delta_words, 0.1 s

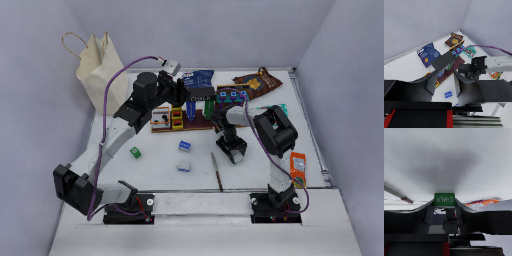R 204 932 371, 20 94 -29, 87 -3 50, 50. L -35 621 518, 63 25 74, 78 -15 -61, 43. Camera 954, 0 87 49, 100 0 0

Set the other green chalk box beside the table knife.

R left 2 near 14 tipnear 3 tipleft 1 close 14 L right 0
